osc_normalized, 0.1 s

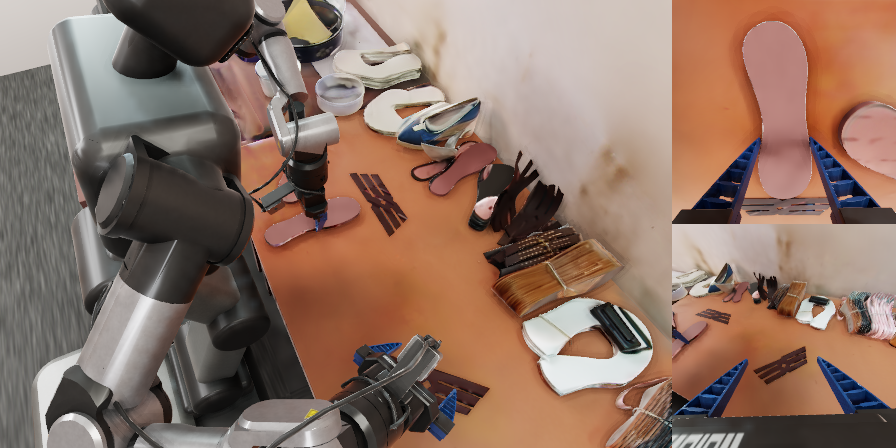R 239 -419 235, 75 29 -59, 36 -93 0, 101. L 261 77 21, -1 0 -100, 2 100 0, 67. Camera 10 -591 958, 25 54 -80, 91 -42 0

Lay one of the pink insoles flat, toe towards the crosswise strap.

[0.000, 0.000, 0.000, 0.000, 0.000, 0.000, -1.00, -0.004, 0.000, -0.008, 0.000, 0.000, 0.000, 0.03]
